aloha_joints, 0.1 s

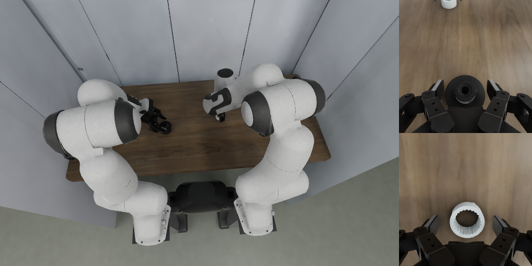R joints 4 11 9 -140 -3 151 60, 474 -142 23, 0 0 -100, -100 -1 0, 80. L joints -13 4 19 -146 -58 126 96, 418 169 61, -1 -67 -74, -100 0 1, 66. Camera -174 10 1039, 47 -2 -88, -8 -100 -2
[-0.224, 0.071, 0.327, -2.548, -1.004, 2.207, 1.678, 0.77, 0.069, 0.190, 0.151, -2.445, -0.053, 2.632, 1.040, 0.94]

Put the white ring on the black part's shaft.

[-0.235, 0.079, 0.319, -2.556, -1.009, 2.253, 1.685, 0.77, 0.072, 0.207, 0.148, -2.450, -0.061, 2.654, 1.050, 0.94]
